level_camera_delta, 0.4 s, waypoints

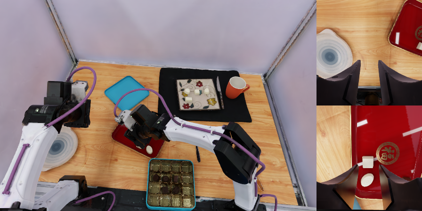R -64 784 356, -52 82 23, 41 0 91, 41. L -267 654 372, 5 81 58, 100 0 -8, 34. Camera 847, 2 83 56, 100 -3 0

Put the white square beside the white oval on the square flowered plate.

R497520502501500502501 L500500500500500500499
